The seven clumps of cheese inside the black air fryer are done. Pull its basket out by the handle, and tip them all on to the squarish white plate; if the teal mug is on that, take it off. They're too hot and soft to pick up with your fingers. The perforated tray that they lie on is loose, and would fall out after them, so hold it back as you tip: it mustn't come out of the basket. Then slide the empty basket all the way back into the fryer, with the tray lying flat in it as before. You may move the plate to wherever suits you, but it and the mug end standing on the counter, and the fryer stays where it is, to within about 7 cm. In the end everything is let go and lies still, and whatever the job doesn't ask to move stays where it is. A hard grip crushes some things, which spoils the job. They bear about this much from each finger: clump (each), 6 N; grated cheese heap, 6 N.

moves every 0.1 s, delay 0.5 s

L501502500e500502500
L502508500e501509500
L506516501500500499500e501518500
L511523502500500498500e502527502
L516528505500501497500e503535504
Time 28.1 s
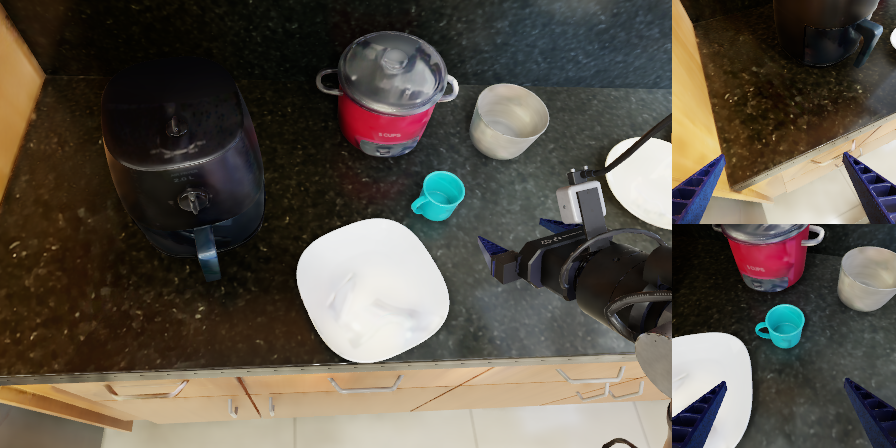C561 R576642328472560575594502534103e609641234 L398639271526556578594502467104e405601156

L522530510500502497500e503541508
L530531515501503497500e505545513
L538529521502504496500e507548517
L545526527503505496500e508550523
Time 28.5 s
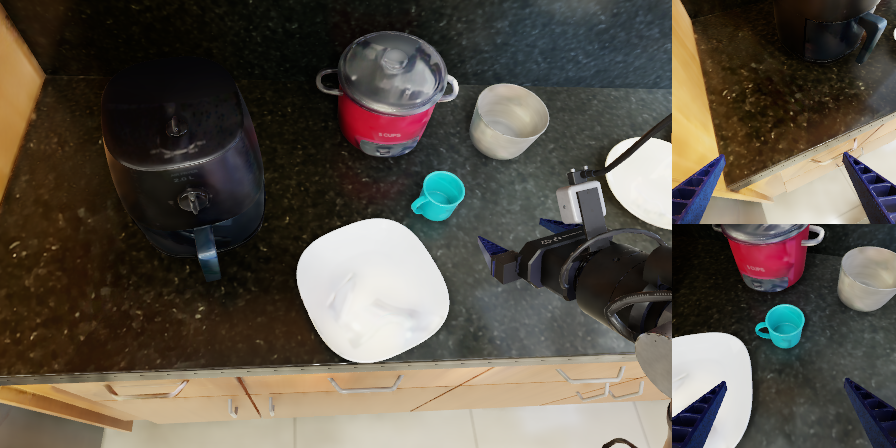C561 R576642328472560575594502534103e609641234 L399645271526557578595501468104e406607157

L552519532505507497500e510550528
L557511535506508497500e513548533
L560503536507507497500e514544536
L561494536508507498500e515538538
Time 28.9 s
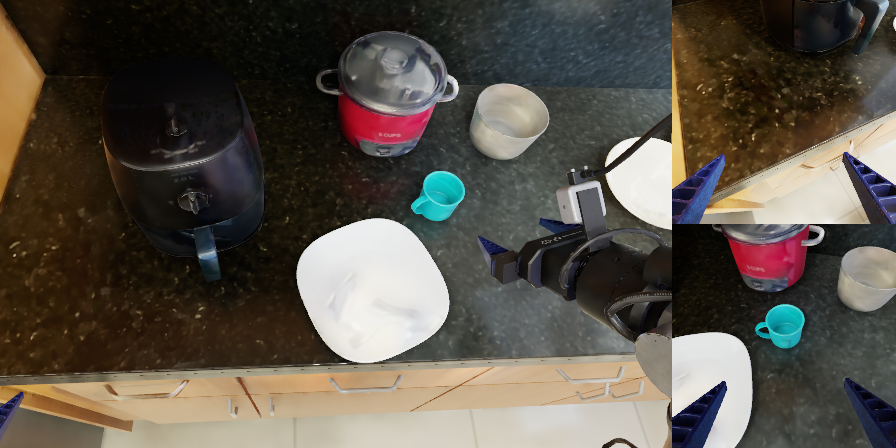C561 R576642328472560575594502534103e609641234 L411660278531555578594498465104e409627163

L561487533508508498500e515533539
L557481529508507498500e515528537
L550479524508506499500e515522533
L542480518508505499500e513516527
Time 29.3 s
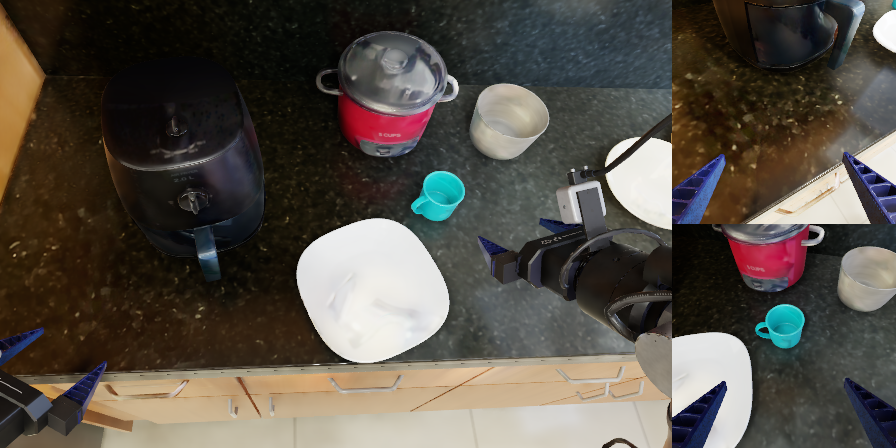C561 R576642328472560575594502534103e609641234 L430665291538548579591498458104e413644174

L531484513506504499500e510511520
L518489507503503499500e505506513
L508495502e502502506
L502499500
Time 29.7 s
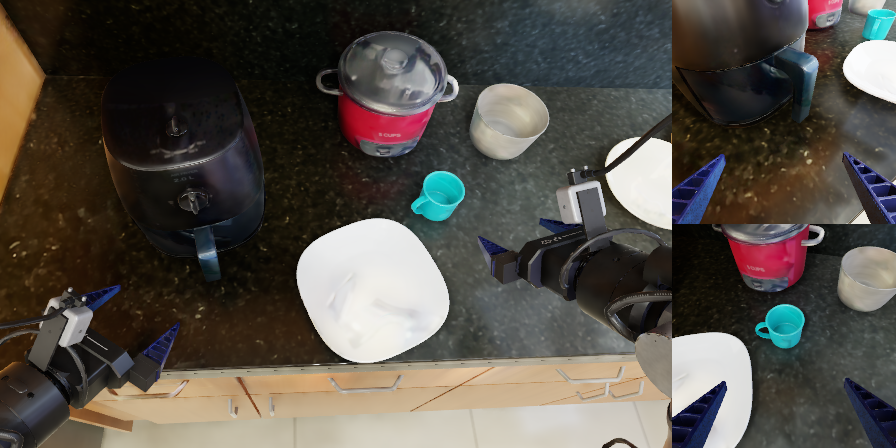C561 R576642328472560575594502534103e609641234 L453659304546539580586503450104e418656188

hold
hold
hold
L501500500e500500501
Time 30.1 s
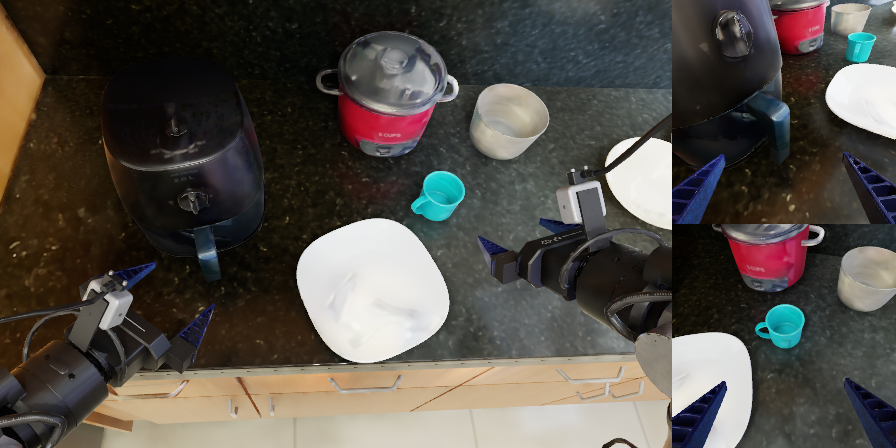C561 R576642328472560575594502534103e609641234 L461654307549534580584504446104e421659194

L502503501499499501500e499500502
L502506503498498501500e496499504
L504507503497498501500e492498506
L504509505496497502500e490497509
L505510505496496502500e488496510
L505510505496496502500e487495510
L505509505497495503500e486494512
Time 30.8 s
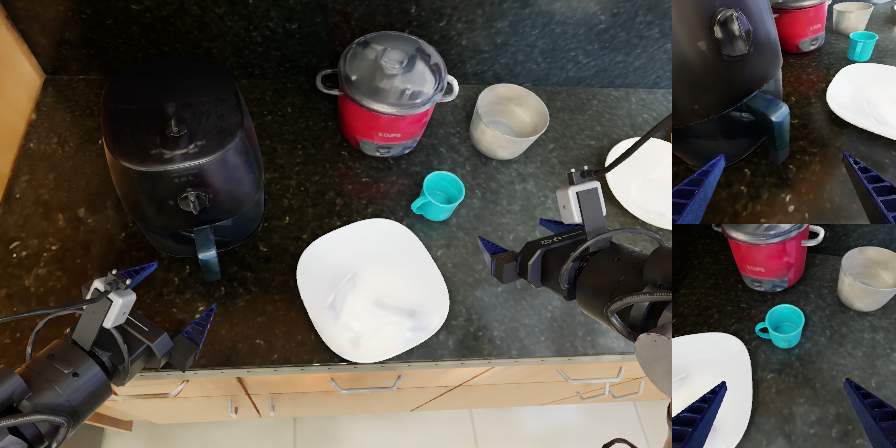C561 R576642328472560575594502534103e609641234 L461656308547536580586504448104e420659196

L504509506498494503500e485493512
L505507505499494502500e485492512
L503505505500494502500e485491513
L503503505502494502500e484490513
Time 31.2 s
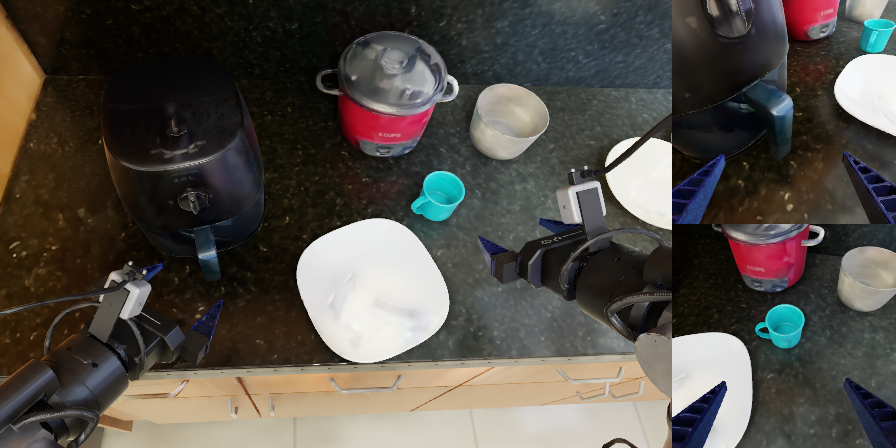C561 R576642328472560575594502534103e609641234 L462660310541542581589503454104e416657198

L503500504503494501500e484489512
L504498503504495500500e485489512
L503496502505496500500e486488511
L504495501505497500500e487488511
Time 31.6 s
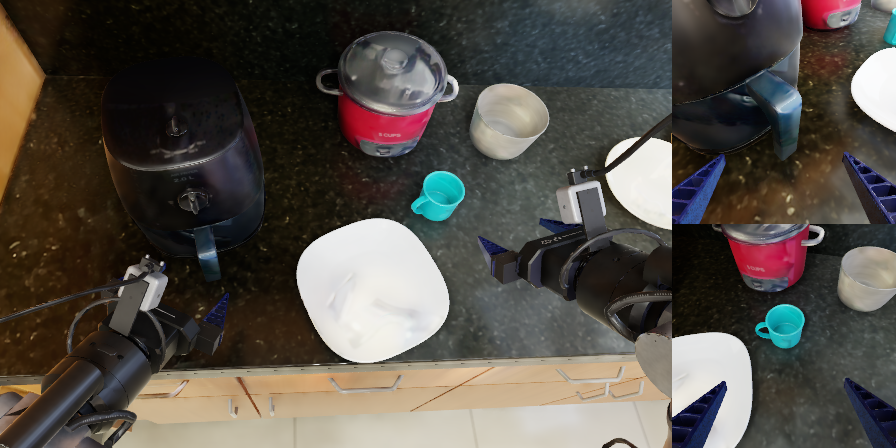C561 R576642328472560575594502534103e609641234 L462663313530545584593505464104e410654203

L505493500506497499500e488488511
L505493499506498498500e488488509
L505494497506499498500e489488507
L505492498506500498500e491490506
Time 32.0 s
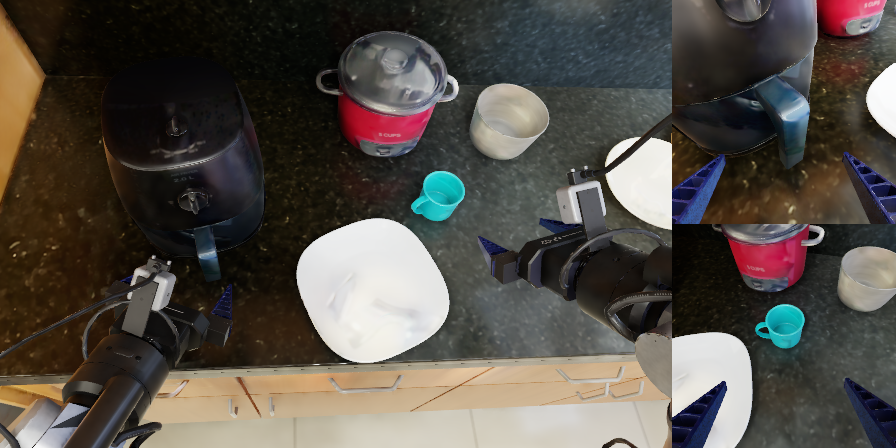C561 R576642328472560575594502534103e609641234 L462663315522540589596507473104e403649208

L505494497504501498500e493491505
L504494497504500498500e494493505
L504495498503500499500e496495504
L503498498e498497502
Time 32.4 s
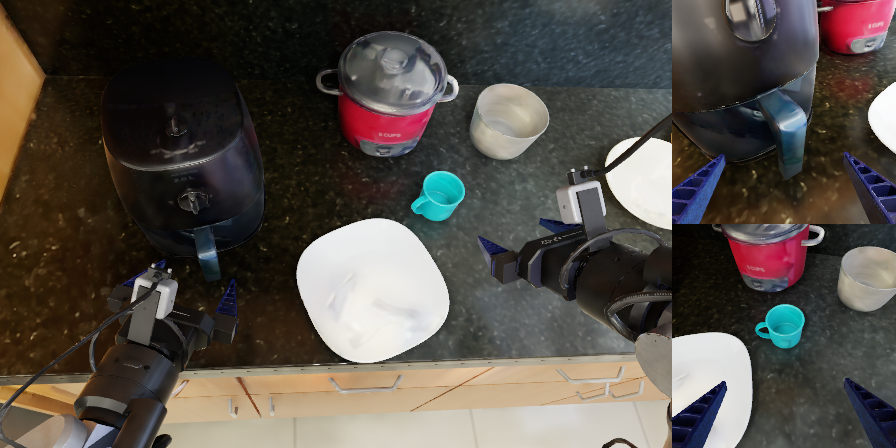C561 R576642328472560575594502534103e609641234 L464659315519530594597506479104e398644212

Le498498500
hold
hold
hold
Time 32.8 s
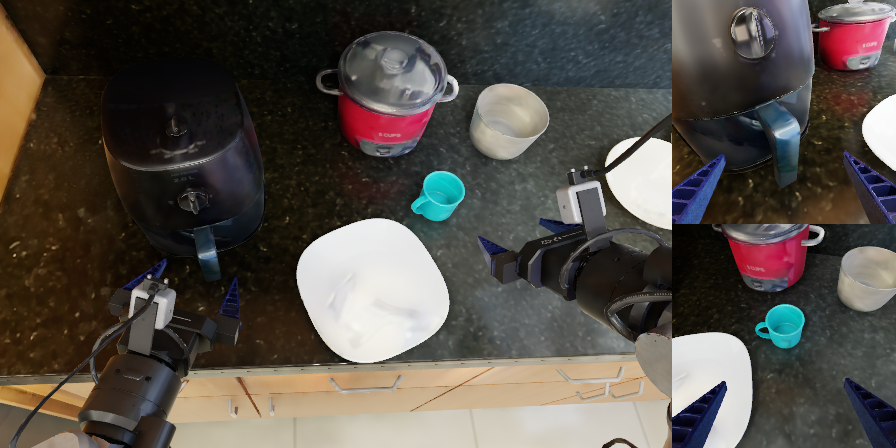C561 R576642328472560575594502534103e609641234 L465657314519525595598505479104e396641213

hold
L500500502502497500500
L500501504504493500500
L500504506504488499500
Re506494496 L500506507505485499500
Re507493495 L502506508506485499488
L502506509505484500488
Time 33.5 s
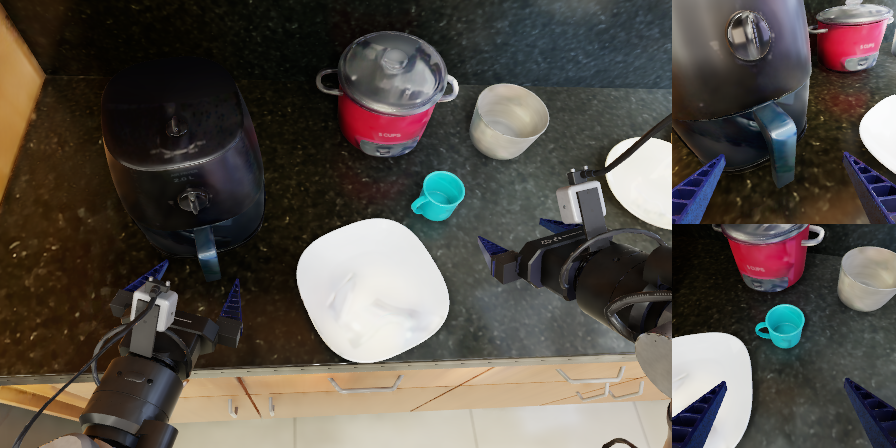C561 R576642328472560575594502534103e610641234 L465656314518523596598506481104e399644213

L501505511504484500472
L501505513503486500478
L500504510501490500489
L499503510500493500486
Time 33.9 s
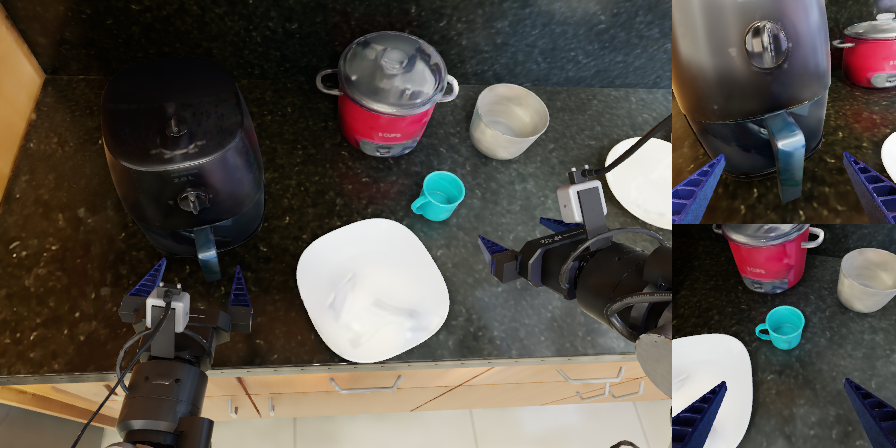C561 R576641328472560575594502534103e611640234 L464657318495513599600505505096e415656214

L497502513500494501487
L497501510500496501493
Re505495497 L497500509500498500486
Re505495497 L496500511500499500486
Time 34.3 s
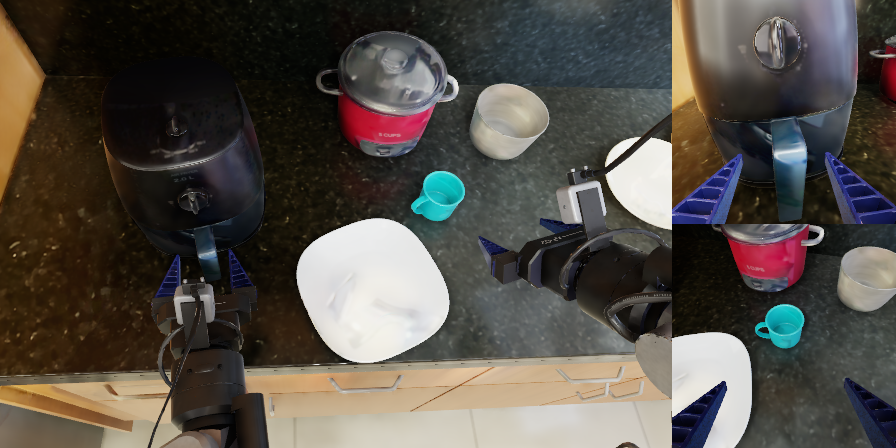C561 R576641328472560575594502534103e611639233 L465658322477509597597505523069e429663218

L497500510500500500493e494496513
L498501507e493496512
L499500504500500501460
L500501501500500500460
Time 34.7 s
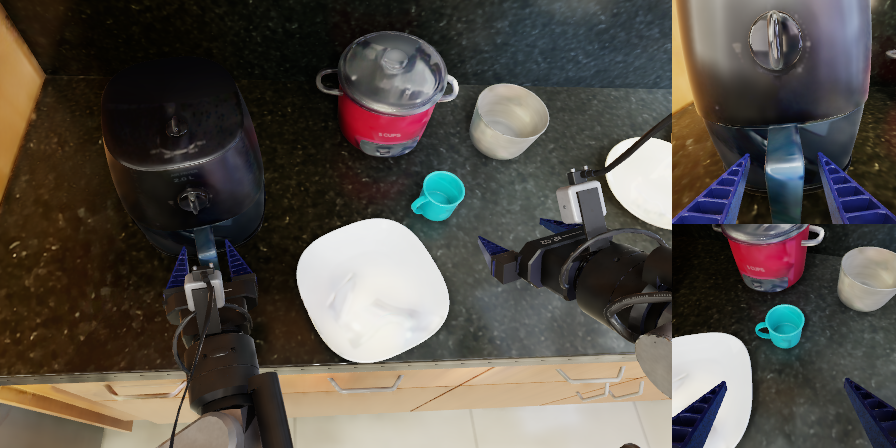C561 R576641328472560575594502534103e612639233 L463658326472509596596505527051e432663222

L500501500500500500467
L500502500500500500474
L500502500500500500474
L500502500499500500474
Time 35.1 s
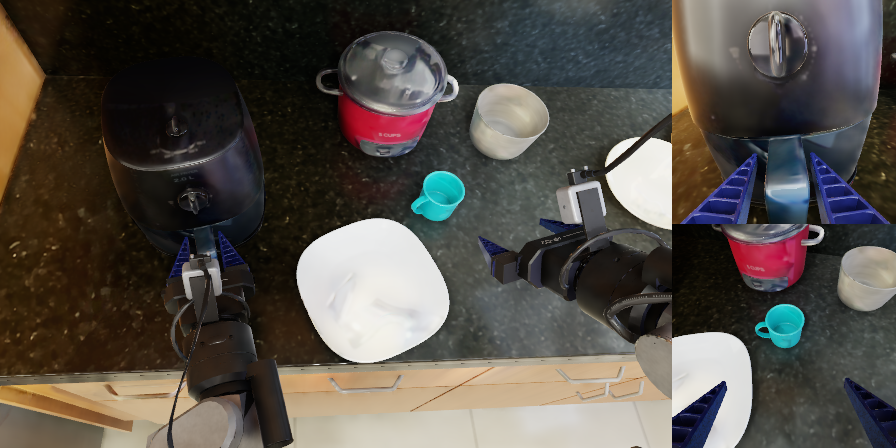C561 R576642328472560575594502534103e612638233 L463658329472508596596505527030e431663224

L501501495
L503501489
L504501485
L505500485
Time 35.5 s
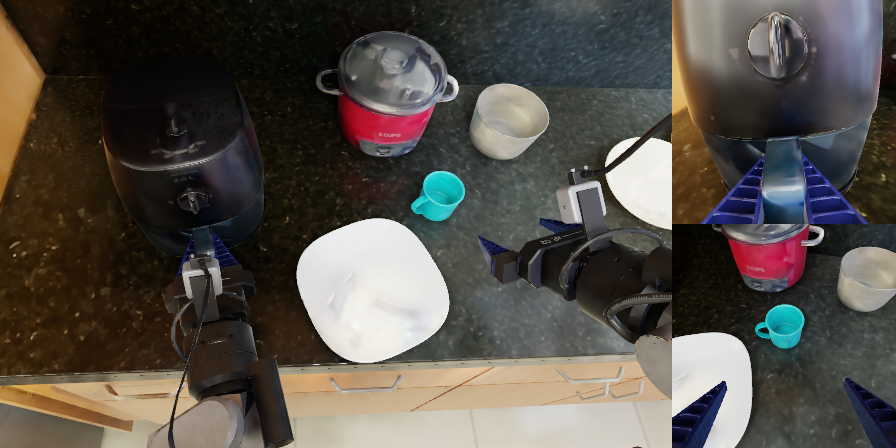C561 R576641328472560575594502534103e612638233 L463658329472508596596505528027e431663224

L503500485500503500490
L501500485500505500490
L499499485500505500490
L500499485500505499490
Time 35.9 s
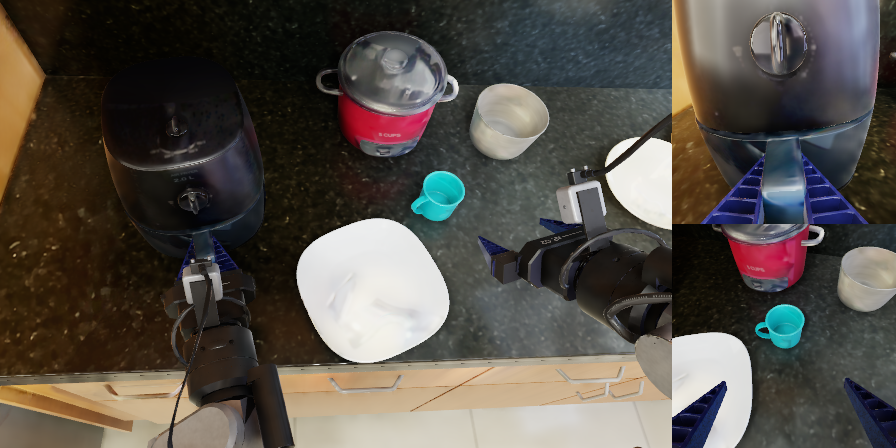C561 R576641328472560575594502534103e612638233 L463658325472509596596505528027e430663222

L500499486501505499490
L497498488501507499490e473489491
L494498488500509500490e465483490
L492497488500510500490
